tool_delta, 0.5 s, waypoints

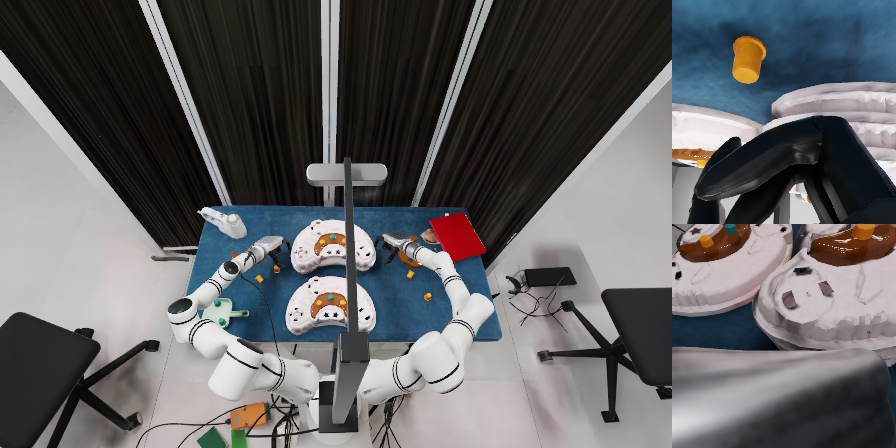R 202 1214 685, -64 72 -27, -36 4 93, 74, tips -19 82 133, -29 142 144, -35 81 101, -52 80 94, -58 82 63. L -174 1210 663, 64 74 -20, 25 4 97, 71, tips 12 79 137, 23 137 149, 29 81 93, 42 77 76, 60 72 74. Camera 1278, 2 83 56, 100 -2 0

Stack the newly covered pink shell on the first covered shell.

R530495503504504498506t500501499i500499500 L472494502504496502508t500501499i500499500
